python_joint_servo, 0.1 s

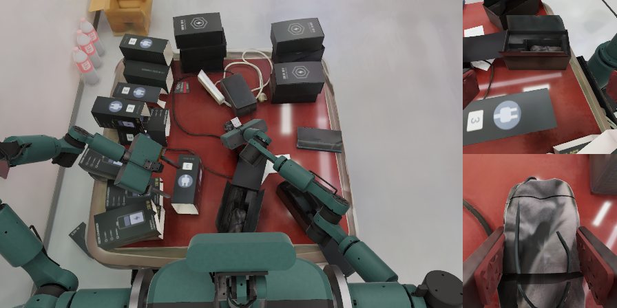R joints 159 -115 31 26 28 -46 -156, 645 -1 40, 56 32 -76, 49 -87 -1, 39. L joints -60 67 90 -114 -32 -57 -40, 359 186 247, -20 -74 -64, -96 27 0, 86. Camera -38 11 1183, 46 0 -89, -2 -100 -1
right.servo_j([2.771, -2.011, 0.535, 0.448, 0.481, -0.807, -2.729])
right.gripper.move(0.039)
left.servo_j([-1.052, 1.177, 1.579, -1.994, -0.556, -0.997, -0.698])
left.gripper.move(0.086)

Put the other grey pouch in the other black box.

right.servo_j([2.794, -1.976, 0.454, 0.506, 0.545, -0.837, -2.687])
right.gripper.move(0.000)
